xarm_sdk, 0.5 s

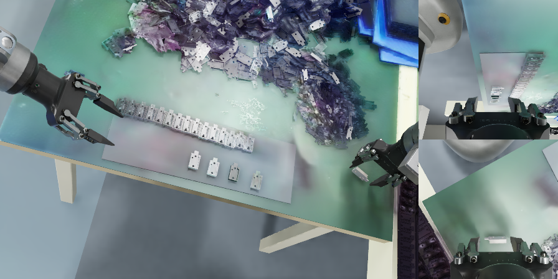R 390 -377 13, 0 0 -100, 70 72 0, 53. L 457 145 93, -25 -78 -57, 95 -30 0, 54. Camera 152 201 864, 33 -26 -90, -9 -96 25
right.set_servo_cartesian([389.6, -377.5, 13.3, 179.9, 0.3, 135.8])
right.set_gripper_position(440)
left.set_servo_cartesian([456.6, 145.0, 92.8, -179.7, 54.9, 72.7])
left.set_gripper_position(441)

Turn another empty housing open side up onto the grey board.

right.set_servo_cartesian([388.4, -376.1, 13.0, 180.1, -0.1, 135.8])
right.set_gripper_position(0)
left.set_servo_cartesian([456.6, 145.0, 92.8, -179.6, 54.9, 72.7])
left.set_gripper_position(445)
